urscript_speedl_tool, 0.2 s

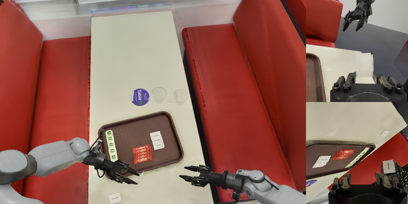R 122 1123 290, -85 43 30, -49 -43 -76, 56. L -88 1146 266, 86 41 -30, -17 -33 -93, 42. Camera 1308, -1 87 50, 100 1 0

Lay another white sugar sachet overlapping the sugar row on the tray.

speedl(in_tool([-0.038, 0.096, 0.067, -0.32, -0.58, -0.08]), a=5) # right
rq_move(93) # right
speedl(in_tool([0.108, -0.038, 0.053, -0.28, 0.63, -0.11]), a=5) # left
rq_move(255) # left
